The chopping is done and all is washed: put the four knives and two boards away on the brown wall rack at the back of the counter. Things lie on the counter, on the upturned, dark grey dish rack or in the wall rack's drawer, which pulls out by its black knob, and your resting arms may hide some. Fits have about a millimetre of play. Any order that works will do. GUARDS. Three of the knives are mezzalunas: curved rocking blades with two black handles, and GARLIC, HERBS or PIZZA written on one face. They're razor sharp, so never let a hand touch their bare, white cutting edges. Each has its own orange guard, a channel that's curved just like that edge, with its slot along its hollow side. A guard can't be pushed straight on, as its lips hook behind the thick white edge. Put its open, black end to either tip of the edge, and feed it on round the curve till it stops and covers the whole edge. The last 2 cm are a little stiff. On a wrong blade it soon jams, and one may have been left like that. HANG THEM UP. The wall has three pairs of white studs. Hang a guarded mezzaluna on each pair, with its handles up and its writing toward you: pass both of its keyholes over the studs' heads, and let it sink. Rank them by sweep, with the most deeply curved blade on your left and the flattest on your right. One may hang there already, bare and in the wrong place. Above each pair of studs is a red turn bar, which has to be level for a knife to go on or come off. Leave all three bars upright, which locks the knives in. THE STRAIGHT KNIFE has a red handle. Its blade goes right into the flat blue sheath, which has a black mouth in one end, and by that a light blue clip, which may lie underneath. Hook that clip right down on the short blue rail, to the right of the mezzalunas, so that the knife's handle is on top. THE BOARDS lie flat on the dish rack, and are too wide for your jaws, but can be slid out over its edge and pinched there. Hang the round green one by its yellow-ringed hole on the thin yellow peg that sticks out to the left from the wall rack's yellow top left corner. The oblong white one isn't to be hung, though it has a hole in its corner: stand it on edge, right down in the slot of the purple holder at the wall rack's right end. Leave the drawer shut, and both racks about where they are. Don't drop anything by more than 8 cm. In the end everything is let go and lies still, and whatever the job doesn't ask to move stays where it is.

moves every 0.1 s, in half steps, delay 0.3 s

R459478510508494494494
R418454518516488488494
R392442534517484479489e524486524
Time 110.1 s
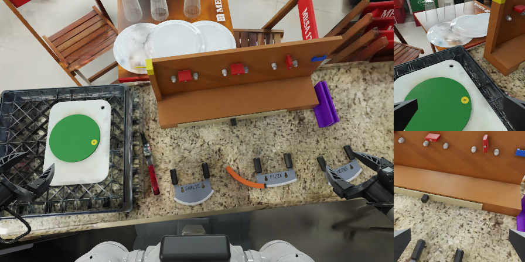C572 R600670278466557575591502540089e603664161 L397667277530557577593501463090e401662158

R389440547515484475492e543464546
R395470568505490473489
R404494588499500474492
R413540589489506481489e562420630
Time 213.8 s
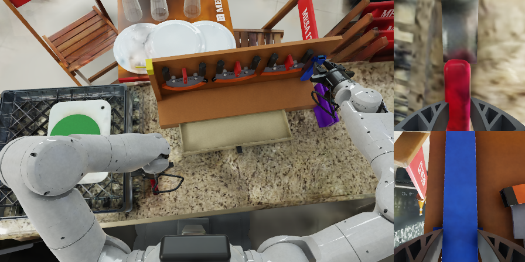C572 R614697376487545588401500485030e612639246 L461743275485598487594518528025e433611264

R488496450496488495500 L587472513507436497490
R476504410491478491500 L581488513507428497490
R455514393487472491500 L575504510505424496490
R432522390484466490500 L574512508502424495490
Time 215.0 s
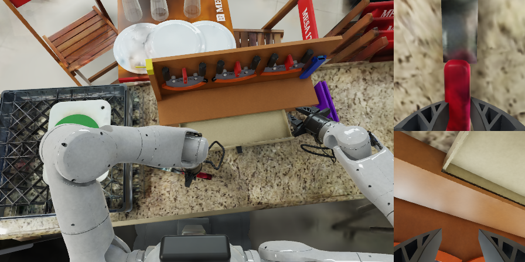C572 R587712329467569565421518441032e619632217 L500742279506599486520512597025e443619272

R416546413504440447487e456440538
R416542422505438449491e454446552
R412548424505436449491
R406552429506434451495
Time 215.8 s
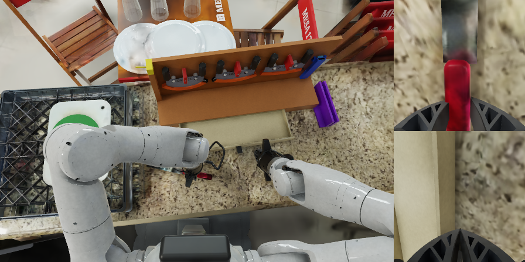C572 R554732296483586549517552416001e604614234 L500743279506599486520512597025e444620272

R482494585e464494541
R485494586
R484494585
R484494585
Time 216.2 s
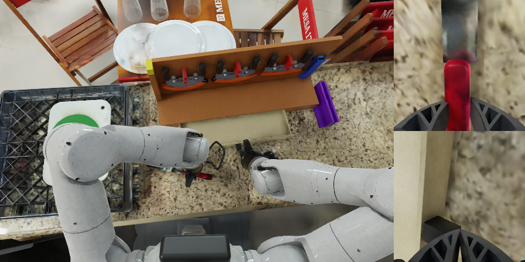C572 R544740301483585550527552419000e600621251 L500743279506599486520512597025e444620272

R485494573
R487492563
R489494552
R490494546
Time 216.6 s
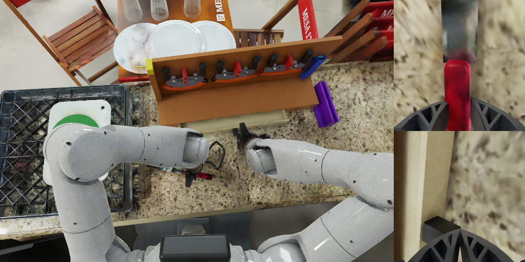C572 R542740315483585550527552419000e595622257 L500743279506599486520512597025e444620272

R492494530
R493492519
R492492512
R494492511
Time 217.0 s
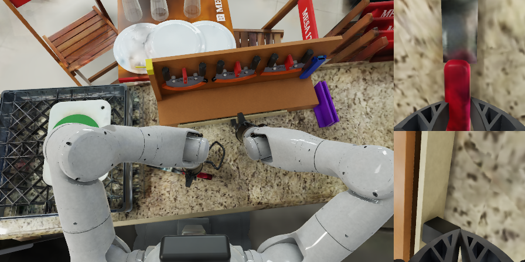C572 R540740326483585550527553419000e591623261 L500743279506599486520512597025e444620272

R494490511
R494490511
R494490511
R494490511
R494490511
R494490511
R494490511
R494490511
R494490511
R494490511
R494490511
R494490511
R494490511
R497482495 L500500500500500500514
R500474480 L500500500500500500513
R494450459497508508514 L500496500500500500511
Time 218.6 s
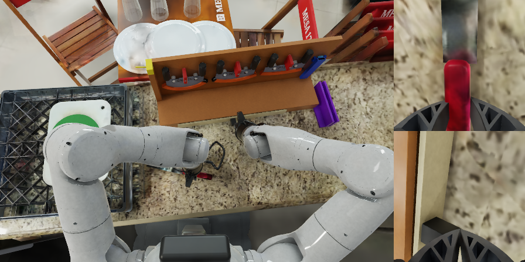C572 R540740326483585549527552419000e591623261 L500743279506599486520512597025e444620272

R486426447493516514506 L500490500
R476430454488536532500 L480452505
R474446457483552545500 L458416508
R472460462480554547506 L423410524
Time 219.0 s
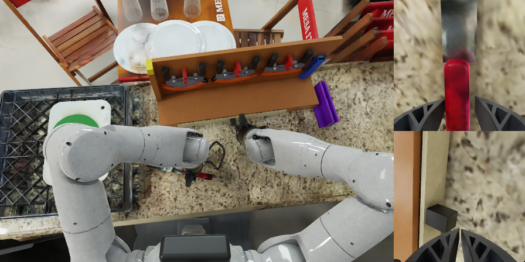C572 R540733321482585550522552418005e595621256 L500743279506599486520512597037e443618271

R472466467478554548507 L399422529504500500500
R473472471477556546507 L384436531505496502500
R474476472474556545500 L381444533507496501500
R474482472473554546500 L376452533507496501509
